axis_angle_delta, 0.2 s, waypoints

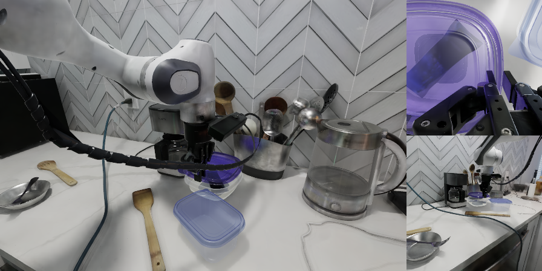R 644 -148 91, 0 1 -100, -100 -1 0, 16. Camera 242 -422 400, 78 51 -36, 53 -84 -3

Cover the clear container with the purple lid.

position: 0.4 0.2 -1.8; rotation: -0.18 -0.11 -0.98 1.1; gripper: 0.0
